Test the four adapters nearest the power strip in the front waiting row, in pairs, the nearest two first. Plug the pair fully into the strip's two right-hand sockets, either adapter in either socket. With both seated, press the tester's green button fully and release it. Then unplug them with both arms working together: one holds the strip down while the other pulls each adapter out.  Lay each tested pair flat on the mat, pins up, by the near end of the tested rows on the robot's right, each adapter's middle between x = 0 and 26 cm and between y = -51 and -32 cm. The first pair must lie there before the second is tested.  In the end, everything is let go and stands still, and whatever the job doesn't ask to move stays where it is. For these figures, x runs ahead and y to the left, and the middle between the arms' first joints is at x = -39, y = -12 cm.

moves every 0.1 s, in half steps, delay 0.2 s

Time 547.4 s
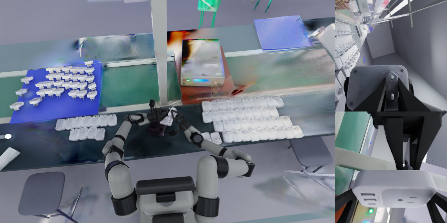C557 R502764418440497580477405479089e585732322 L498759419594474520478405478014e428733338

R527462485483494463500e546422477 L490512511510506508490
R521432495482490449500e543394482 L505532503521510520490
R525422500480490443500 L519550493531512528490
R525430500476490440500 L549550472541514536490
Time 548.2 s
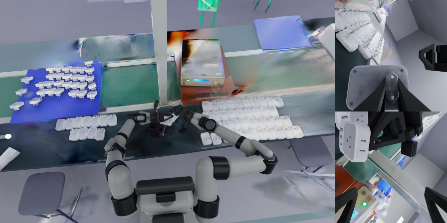C557 R511747414447558562424435496089e592700320 L508773413600504503505417444014e429732339

R506428542479486443500 L580530440547516544490
R500430545479488447500 L584528439547516542490
R496432544480488451500 L583524444549516542490
R492440537484488459500 L582528446549516544490
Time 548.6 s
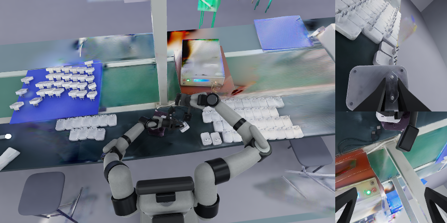C557 R517736422474585546404472498089e582692331 L524782400593535498520443420014e427732337

R489448531488488466500 L590528444551518542490
R486462520491492478500 L577540453548518538490
R487472515494494485500 L559556462544516537490
R491482506498496492500 L530562481532510530490
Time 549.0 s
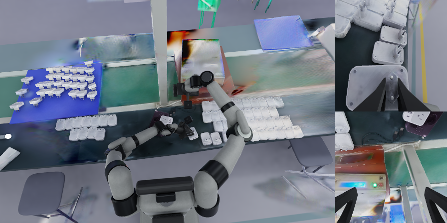C557 R518728429495593535400497494089e567686343 L539790390579561505522480404014e433731339

R495488503 L513564493521508520490
R498492500 L504550501511504510490
R500492500 L503540497
R500492500 L508518492
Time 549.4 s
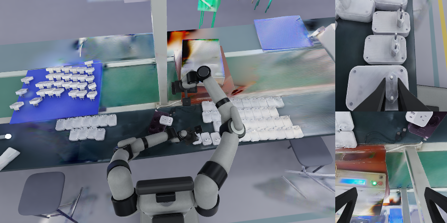C557 R517727429497594534400500492089e561684345 L541803389568572512519499402014e440732340

R498492500 L510504491
R498494500 L507500494
L507498494
L505498497
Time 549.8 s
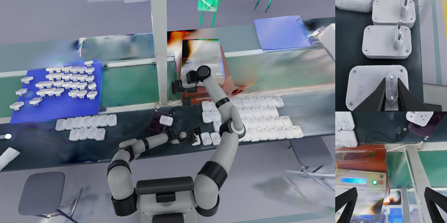C557 R517726429497594534400500492089e561684345 L541805388568572512519499402014e441734340

L505498497
L505498497
L503500497
hold
hold
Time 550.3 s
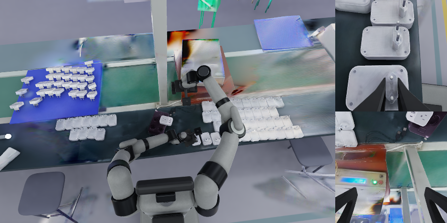C557 R517726429497594534400500492089e561684345 L542805388568572512518499402014e442734340

hold
L502504500502502500490
L504508499
L502508500
L498512499
L496512501
